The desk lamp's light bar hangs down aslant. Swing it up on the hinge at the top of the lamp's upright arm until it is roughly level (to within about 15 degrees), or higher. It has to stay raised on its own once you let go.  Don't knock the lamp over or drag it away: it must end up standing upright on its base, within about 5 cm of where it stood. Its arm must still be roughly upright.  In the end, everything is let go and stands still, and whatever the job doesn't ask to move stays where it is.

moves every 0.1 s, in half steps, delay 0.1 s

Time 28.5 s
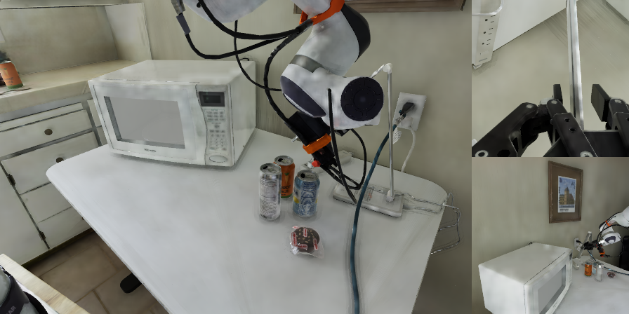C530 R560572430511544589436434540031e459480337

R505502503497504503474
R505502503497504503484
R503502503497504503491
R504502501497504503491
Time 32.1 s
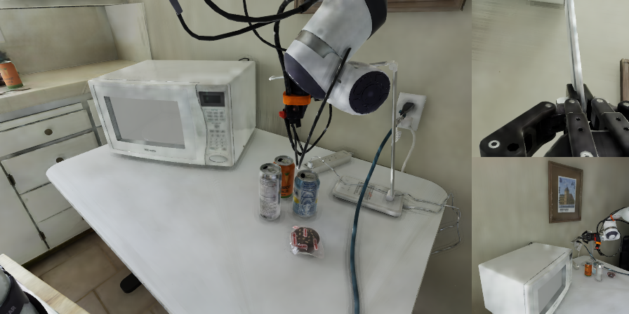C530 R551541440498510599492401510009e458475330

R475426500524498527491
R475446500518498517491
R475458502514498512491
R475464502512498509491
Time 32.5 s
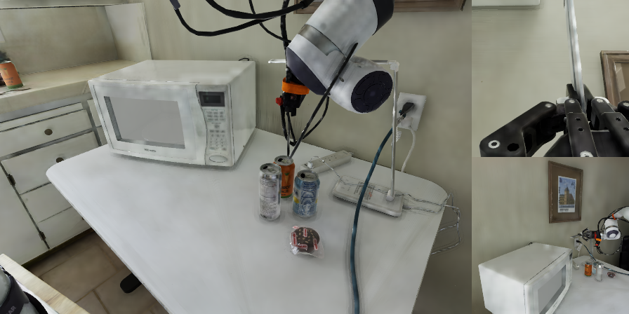C530 R551534440497503600502400503009e458474329

R475468502510498509491
R475468502511498507491
R475468502511498507491
R479472501509498504491
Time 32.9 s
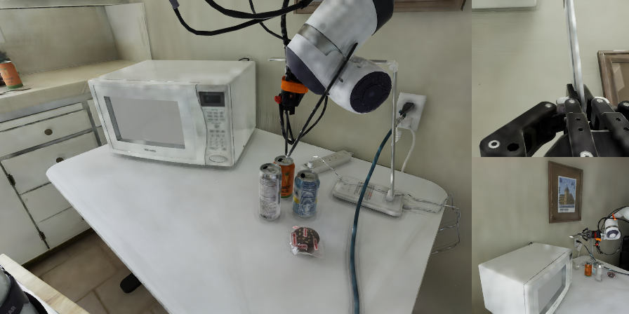C530 R550533440497501600505400502009e457474329

R484478500506500501491
R492484500504500499540
R496488501502500499540
R500494500500500498540
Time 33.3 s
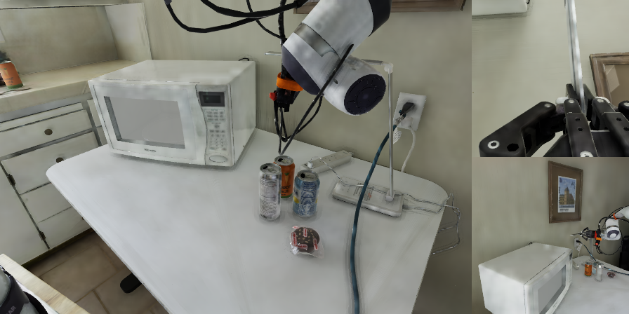C530 R548530440497498600507400498015e456472328

R502502500499500498540
R503508478499500498540
R504514458498500500540
R505518433498500500540
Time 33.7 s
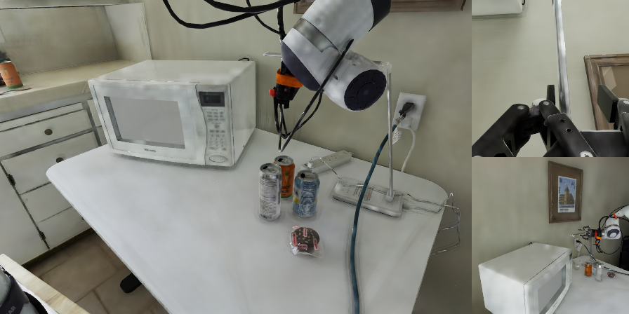C530 R547528439497497600507400497053e455471327

R504516419497500497530
R500516419497500497520
R495516431495498497511
R491516446495496497500
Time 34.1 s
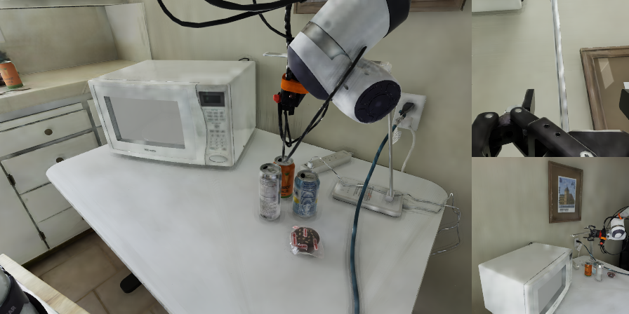C530 R549528429498496600508400496087e455470324

R488516464495496497500
R489516470495496497500
R490518475495496497500
R492518475495496497500
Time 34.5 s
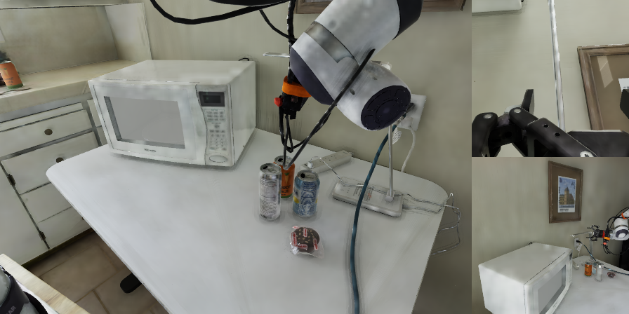C530 R549528423499495600508400496088e454468321

R494518474495496497500
R496518474495496497500
R496518474495496497500
R495518478495496497500
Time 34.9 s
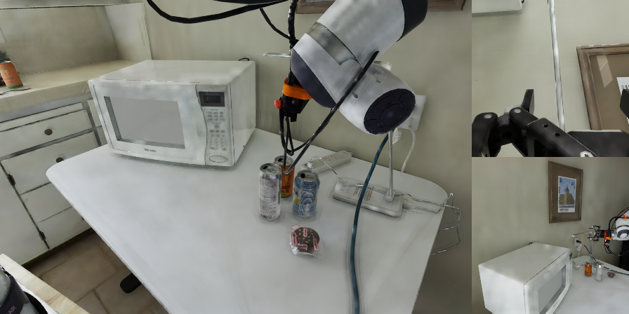C530 R549528420499495600508400495088e454467320

R493518486493496496500
R494516490493496496500
R493516494495496497500
R495516495495496497500
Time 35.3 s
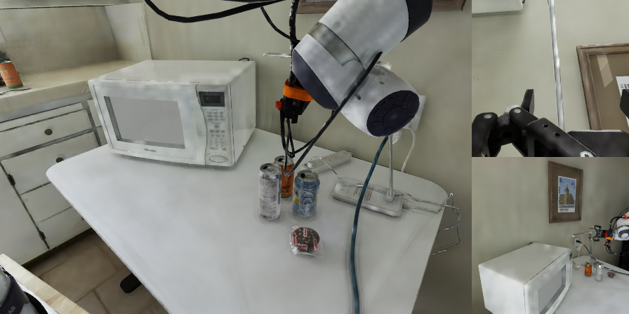C530 R549528418499496600508400496088e453467320

R495518495495496497500
R497516497495496497500
R500510498
R502506500
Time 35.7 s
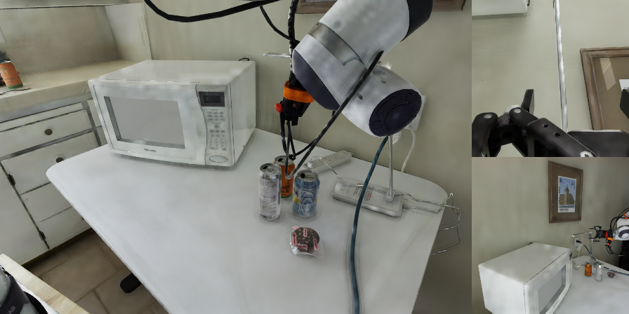C530 R548530417497498600507400498088e453467319

R504504501
R503502503
R503502503
R503502503
R503502503
R503502503
R503502503
R503500503
R503500503
hold
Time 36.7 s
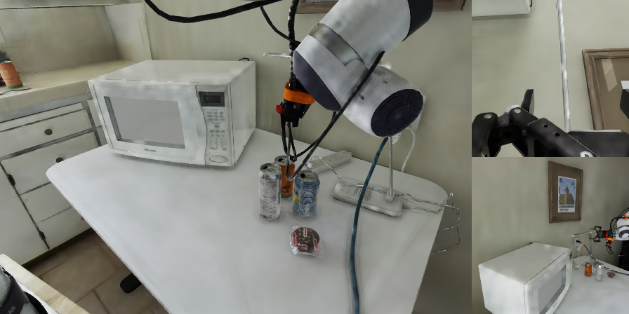C530 R548531417497498600506400499088e454467320

hold
hold
hold
hold
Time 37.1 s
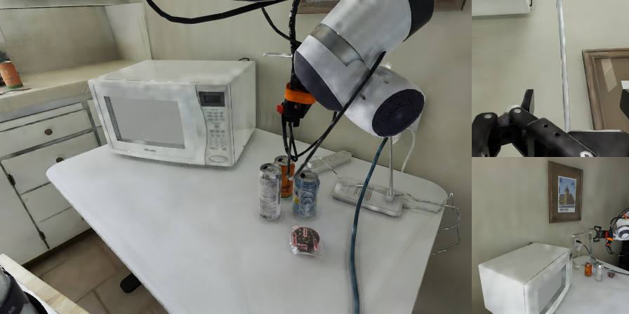C530 R548531418496498600506400499088e454467320

hold
hold
hold
hold
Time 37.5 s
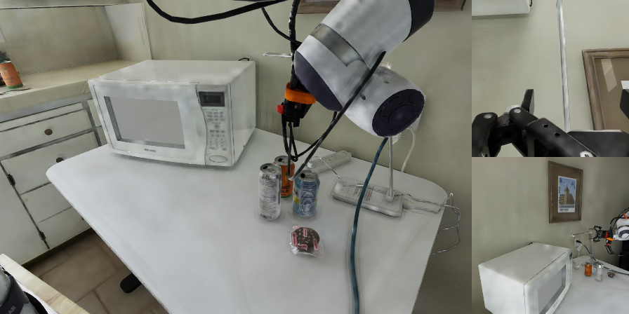C530 R548531418496498600506400499088e454467320

hold
hold
hold
hold
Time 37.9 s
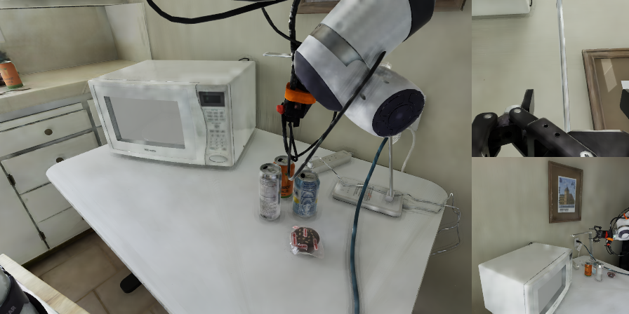C530 R548531418496498600506400499088e454467320

hold
hold
hold
